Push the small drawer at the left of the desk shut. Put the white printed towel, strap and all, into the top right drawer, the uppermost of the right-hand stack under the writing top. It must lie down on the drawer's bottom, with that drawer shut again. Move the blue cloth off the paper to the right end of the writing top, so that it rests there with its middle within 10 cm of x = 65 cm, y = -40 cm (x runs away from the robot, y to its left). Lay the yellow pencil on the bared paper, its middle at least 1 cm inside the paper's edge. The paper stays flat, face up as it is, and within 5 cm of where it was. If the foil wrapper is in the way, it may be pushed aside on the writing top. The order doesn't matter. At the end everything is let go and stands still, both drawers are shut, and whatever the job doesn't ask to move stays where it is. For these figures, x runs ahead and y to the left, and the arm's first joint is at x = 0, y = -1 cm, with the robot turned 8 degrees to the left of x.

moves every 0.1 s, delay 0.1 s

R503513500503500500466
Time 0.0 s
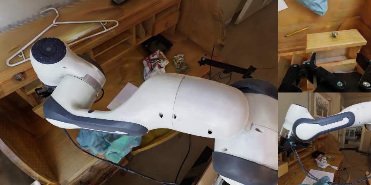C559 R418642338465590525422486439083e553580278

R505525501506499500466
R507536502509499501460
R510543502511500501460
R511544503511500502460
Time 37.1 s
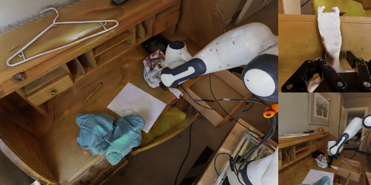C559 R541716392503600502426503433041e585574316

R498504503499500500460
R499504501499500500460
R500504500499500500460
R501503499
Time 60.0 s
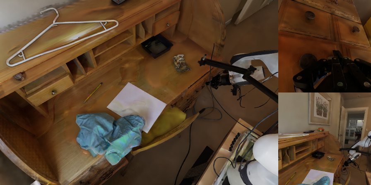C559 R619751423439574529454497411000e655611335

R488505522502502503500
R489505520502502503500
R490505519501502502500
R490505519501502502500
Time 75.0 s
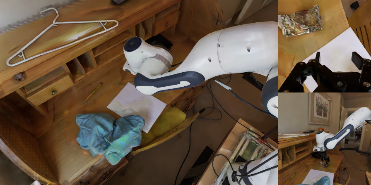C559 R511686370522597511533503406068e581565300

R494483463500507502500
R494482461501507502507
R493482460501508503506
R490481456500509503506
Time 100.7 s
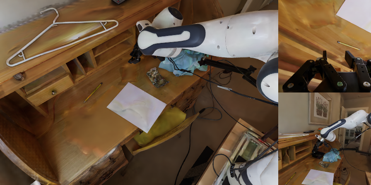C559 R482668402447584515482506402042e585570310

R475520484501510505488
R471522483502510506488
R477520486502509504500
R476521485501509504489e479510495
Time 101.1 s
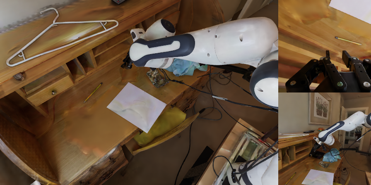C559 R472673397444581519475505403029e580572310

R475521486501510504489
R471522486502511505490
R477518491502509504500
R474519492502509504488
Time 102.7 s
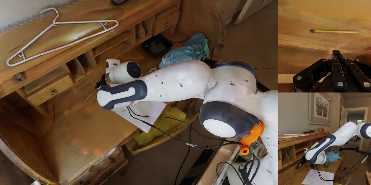C559 R439691380441574532450498413000e555592303

R490506505504505502500
R493505506504505501500
R494504507504505501500
R493503505504505501500
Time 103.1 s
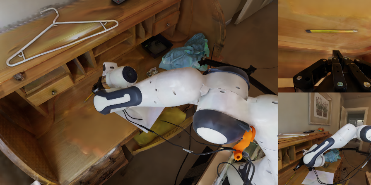C559 R436693379441573534448498415000e551595301

R493503504503504501500
R493503504503504501500
R496502505503503501500
R499501506503503501500
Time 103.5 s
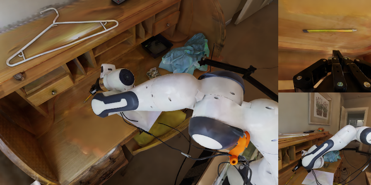C559 R433694378441572536446498416000e549597299

R501500507503502501500
R502499507503502500500
R503499507503502500500
R503499507503502500500
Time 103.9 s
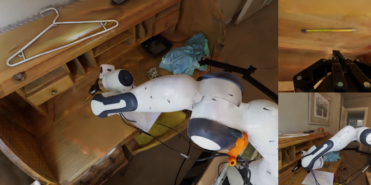C559 R433694378441572536446498416000e549598298

R502500505503502500500
R501500503
hold
hold
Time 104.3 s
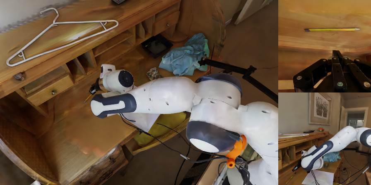C559 R433694380442571539444500417000e548599297

hold
hold
hold
hold
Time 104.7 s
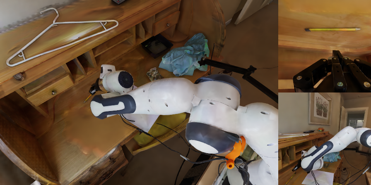C559 R433694380442571539444500417000e547600297

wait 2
R494508504
R489515508501500501500
R481526513501501502500
R475535517
R476532517501501502500
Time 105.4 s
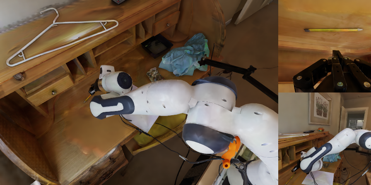C559 R431699382441570540444501417000e546606298

R475534517501501503500
R473535516501501503500
R474534514
R476533513
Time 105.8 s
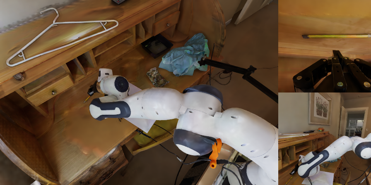C559 R425710387441569542443501418000e543622299

R481527509
R484521506
R489513504
R492506503
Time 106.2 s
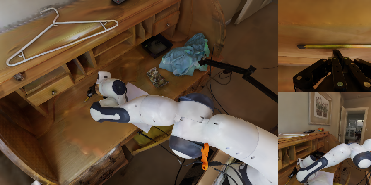C559 R422716389440568543443501418000e542632300

R502502497499502500500
R511502491498505500500
R521502485498508499500
R529502479498510499500
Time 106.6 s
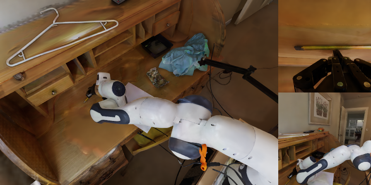C559 R422716388439566545441501419000e541633299

R536502474497510498500
R541502471496511497500
R545502471496511496500
R547502470496511496500
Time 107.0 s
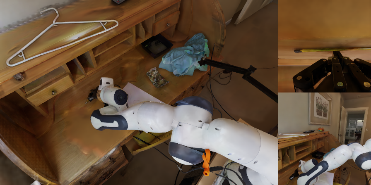C559 R428716382443564551433500425000e539626293

R545502472496510496500
R543502475496509496500
R537491482495503494500
R531480489494497492500
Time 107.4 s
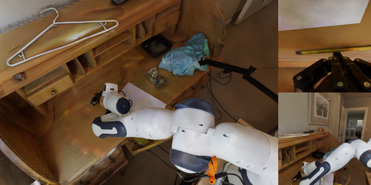C559 R434716377447565554429501429000e539619290

R528473495494489489500
R526469496493481486500
R525470495492476485500
R526472493492473485500
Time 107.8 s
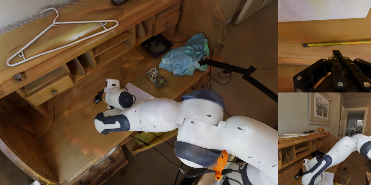C559 R439710379447571547438505422000e543608294

R526475490493472486514
R525478487493471488508
R524481485494470489515e545459537
R524482485495469490506
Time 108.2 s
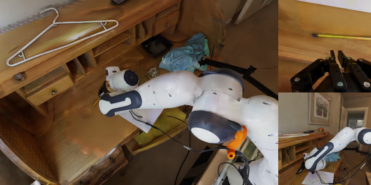C559 R443704381445579529460506408011e553597305

R525483486496469492514
R525484487496469493508
R524484487496469495515
R522484487497468496508
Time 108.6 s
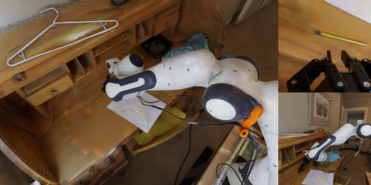C559 R448700381444582510488504401026e563593315

R520484489497468498516
R518483492497469500509
R517484494498469501511
R516485496498470503500
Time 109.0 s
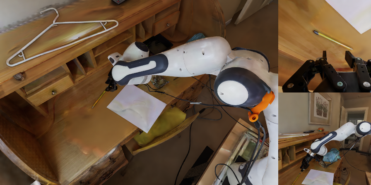C559 R453696380444582491517501401042e572592322

R515487497498470504500
R513490498497470506500
R509495498498478504500
R504498499499486503500
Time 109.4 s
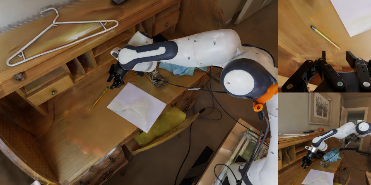C559 R457692380444579474542500409045e577593327

R501501497500492501500
R499501494500495499500
R500500493500496499500
R502499495500496498500
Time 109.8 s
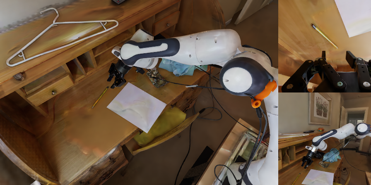C559 R457693380444578471546500411045e578596329

R502499497500497499500
R503499499
R502500500
R502501500
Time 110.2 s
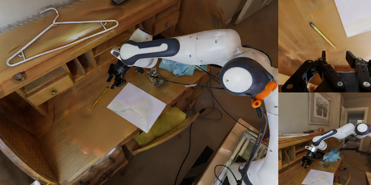C559 R457692379445578470548500412045e578596329

hold
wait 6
R490509494
R481519488500498500500
R471528483500497500500
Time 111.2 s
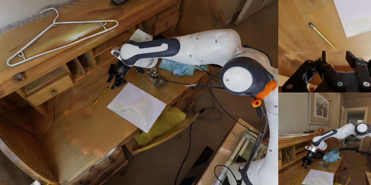C559 R456694377446578468550499413045e576599329

R464534482501497500500
R461536483501497500500
R462535488
R463535491501499500500
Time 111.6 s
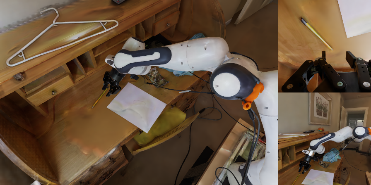C559 R448703370447578465554499416045e571605329

R463536493
R471527497
R475525497502500500500
R477523498
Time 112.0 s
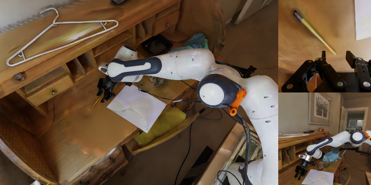C559 R440711366447577464555499416045e565615327

R480519499
R483517499
R488512500
R492507502
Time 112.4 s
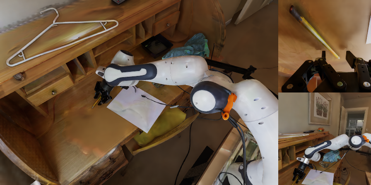C559 R435716365447577465555500417045e562622326

R495504503
R497502503
R497502502
R498502501
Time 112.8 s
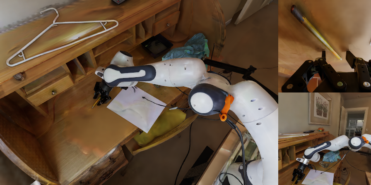C559 R435716366446577465555500416045e561623325

R497502500501501498460
R498502499500500499460
R499501500500500500460
R501502501500500500465
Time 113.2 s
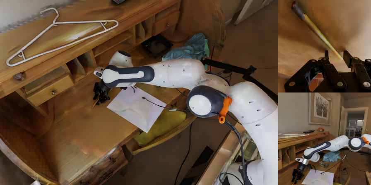C559 R434716366447578466555500416021e560624324

R502503501500500500475
R502503501500500500483
R502503500500500500492
R502503500500500500494
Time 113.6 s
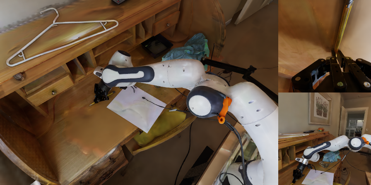C559 R434716366447578466555500416006e560624324

R502503500500500500494
R502503500500500500494
R502503500
R502503500
R502503500
R502503500
R506493500
R510484501
R521469500
R530453498
R542439492
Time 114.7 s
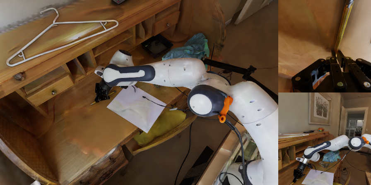C559 R437715368447578466554500416006e562619326

R550430486
R543443483
R533461481
R521477481
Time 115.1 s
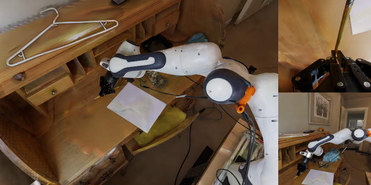C559 R446700369448578466553499415006e570606328

R511486482
R505488485
R503486489
R504486491
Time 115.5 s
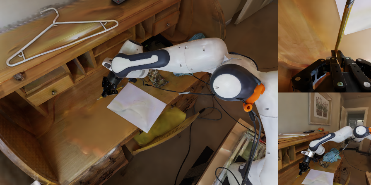C559 R448699366447578466554500416006e572600327

R505490491
R505496492
R503501494
R501504497
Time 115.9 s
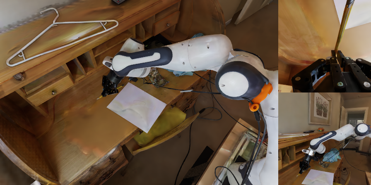C559 R449696364447578466555500416006e573597327

R499504499
R498502501
R497501502
R497500503
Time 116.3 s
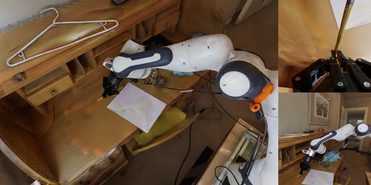C559 R450697364448578466555500416006e574596327

R497500502
R496500502
R496500502
R496500502
R496500502
R497501502
R497501501
R498502500
R498502499
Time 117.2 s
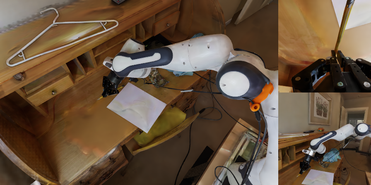C559 R449696365447578466554500416006e574597327

hold
hold
hold
hold
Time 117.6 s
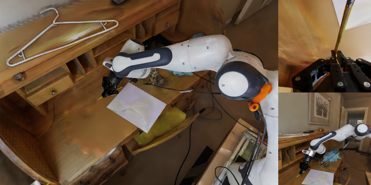C559 R449697364447578466554500416006e574597327

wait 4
R517500498
R531499495
R546498492500499499494
R543496491
R549494489
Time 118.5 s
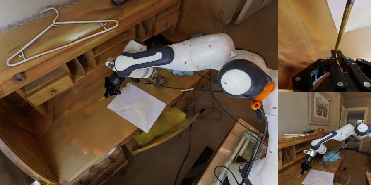C559 R455698364447577464556499417006e577595328

R552494486501499499494
R557495483
R548495485
R550497485
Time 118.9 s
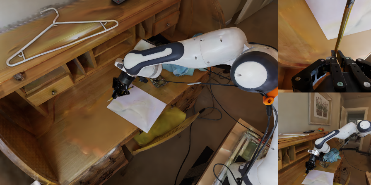C559 R466698363448576462557498418006e584589328

R552499484503500499494
R548500485503500499494
R547506486503500499494
R543510487503500499494
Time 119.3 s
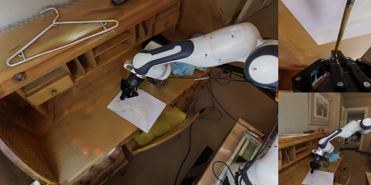C559 R477699360448576462557499418006e590584328

R532521488
R523530490
R514534492
R509537494
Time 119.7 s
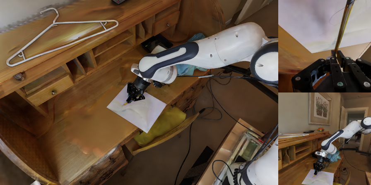C559 R483705358449577462558499418006e593584329

R506533497
R504527498
R503517499
R501508501
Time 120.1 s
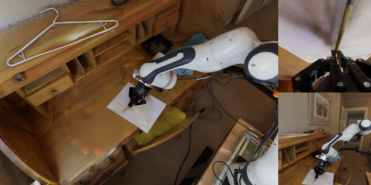C559 R485714357448577462558498418006e592588331

R501503502
R500501502
R501501502503500499522
R501501502502500499522
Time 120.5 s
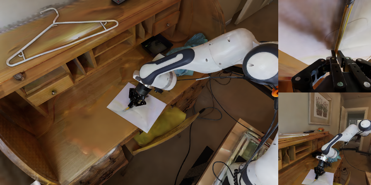C559 R484714357448577462557499418006e592589331

R501501501502500499521
R502500501502500499513
R502500501
R503499500
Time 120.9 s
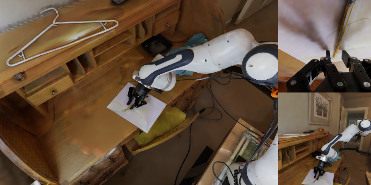C559 R484715358448577464557500418028e591589331

R503499499
R503499499
R503499499
R503499499
R503499498
R503499498
R503488497
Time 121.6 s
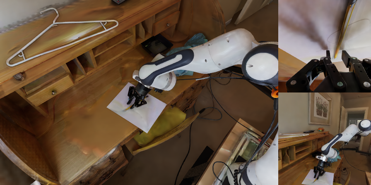C559 R484715358448578464557500418028e591588331

R503476497
R507456496501500498507
R510440493501500496507
R515427489502501493520
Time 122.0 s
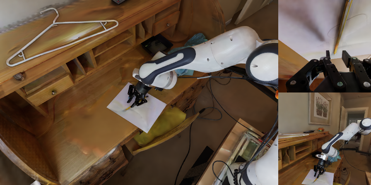C559 R485707358450579466559503419035e592582326

R521421486503502491514
R526421483504502489526
R530423481504502488517
R533426481505502487521
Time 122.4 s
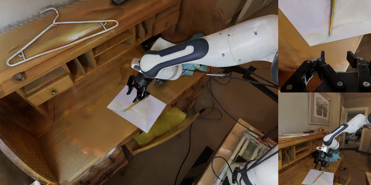C559 R489681355457586471559502419058e595566309

R535428482506502487516
R528451486504502490508
R520473490502503493500
R513492494500503496500
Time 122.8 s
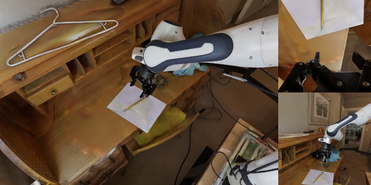C559 R495666352464590477559503419070e597557296

R508503497498502497500
R504505499497502498500
R502504500497502499500
R499501500497501500500
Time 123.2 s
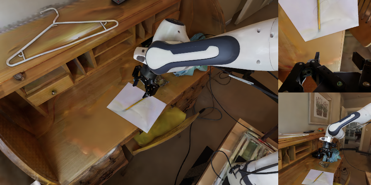C559 R498666352466591477558502418070e598555293

R497501499
R495500499
R495500500
R495499501
